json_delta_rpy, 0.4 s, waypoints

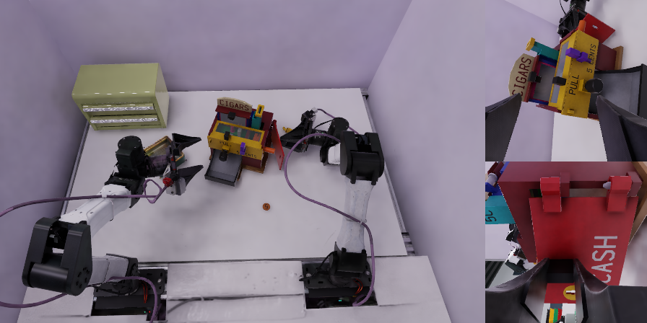R 443 -180 89, 25 97 0, 1 0 -100, 28. L 313 97 213, 19 -98 -10, -51 -1 -86, 86. Camera -156 -6 958, 51 -3 -86, -4 -100 1

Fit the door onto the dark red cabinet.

{"right": {"position": {"x": -2.6, "y": 6.5, "z": -0.1}, "rotation": {"roll": 0.4, "pitch": 0.5, "yaw": -4.7}, "grip": 0.00}, "left": {"position": {"x": 0.1, "y": 0.1, "z": -0.1}, "rotation": {"roll": 0.0, "pitch": 0.1, "yaw": 0.0}}}
